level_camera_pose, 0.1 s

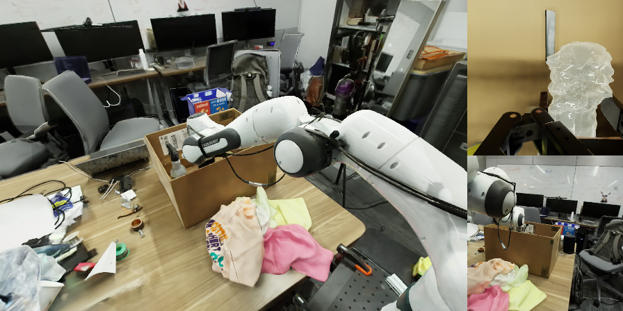R -141 702 736, 6 100 -6, 53 -9 -85, 56. Camera 754, -4 58 81, 100 6 0
R465675434506600494553491415056

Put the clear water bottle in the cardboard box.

R465676435506600494552492415023
